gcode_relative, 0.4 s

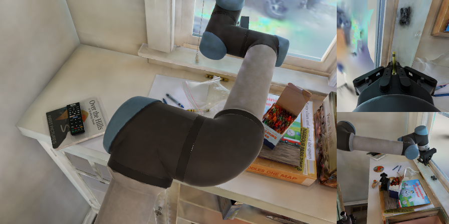R 943 80 113, 33 6 -94, -92 -18 -34, 7. Camera 157 3 770, 56 20 -80, 32 -95 0

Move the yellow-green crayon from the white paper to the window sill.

G91 G1 X-0.9 Y0.1 Z-8.5 A0.0 B0.0 C0.0 S0.2
